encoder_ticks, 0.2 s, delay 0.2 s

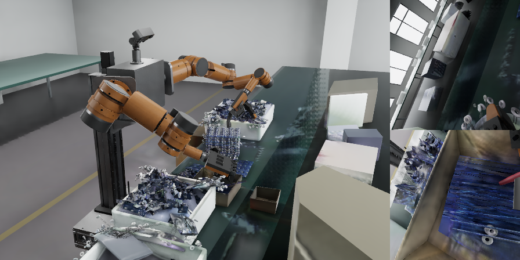R joints -32 82 3 -87 -12 86 104, 430 -103 39, -29 27 -92, -84 40 38, 0, tips -99 -90 130, -88 -98 130, -44 -73 89, -38 -90 42, -19 -109 34. L joints -94 -26 -110 86 -109 -125 -29, 428 511 160, 77 0 -64, -31 -88 -37, 151, tips -95 46 167, -184 208 114, -160 232 110, -37 90 43, -18 109 35. Camera 855 -1678 901, -32 88 -34, 94 34 0
1683,2976,2085,1056,1912,3025,3237,0,-99,-90,130,-88,-98,130,-44,-73,89,-38,-90,42,-19,-109,34,982,1750,796,3024,813,626,1719,151,-95,46,167,-184,208,114,-160,232,110,-37,90,43,-18,109,35

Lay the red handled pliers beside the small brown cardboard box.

1702,2966,2091,1028,1931,3043,3224,0,-97,-89,131,-87,-97,131,-43,-75,98,-38,-90,41,-19,-109,34,982,1750,796,3024,813,626,1719,151,-94,46,167,-183,207,115,-160,232,110,-37,90,43,-19,109,35
